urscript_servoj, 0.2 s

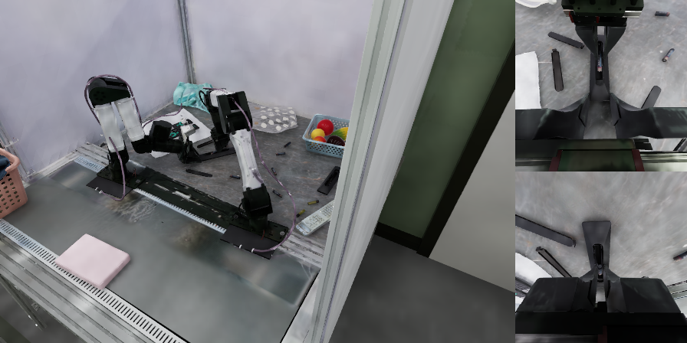R joints 47 134 114 -70 10 91, 310 29 33, 13 -12 -98, -70 -71 0, 9. L joints -40 90 6 61 3 1, 238 98 18, 68 -63 -38, -68 -73 0, 44. Camera -712 -644 902, 70 33 -64, 43 -90 0
servoj([0.8263, 2.3379, 1.9944, -1.2201, 0.1724, 1.5917]) # right
rq_move(228) # right
servoj([-0.7032, 1.5698, 0.1017, 1.0684, 0.0471, 0.0255]) # left
rq_move(130) # left

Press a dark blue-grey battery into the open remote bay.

servoj([0.8279, 2.3496, 2.0111, -1.2373, 0.1743, 1.5856]) # right
rq_move(255) # right
rq_move(255) # left
